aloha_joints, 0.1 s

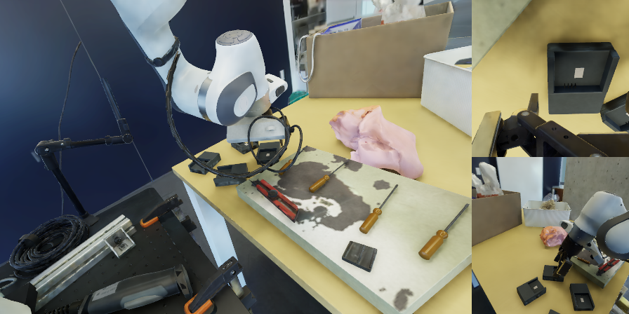R joints -21 47 27 -115 -19 175 -28, 657 139 44, 30 28 -91, -67 74 0, 87. Camera 294 -361 377, 39 78 -49, 81 -55 -22
[-0.358, 0.814, 0.477, -2.000, -0.335, 3.049, -0.490, 1.00]

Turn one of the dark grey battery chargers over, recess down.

[-0.355, 0.803, 0.475, -2.005, -0.334, 3.044, -0.486, 1.00]
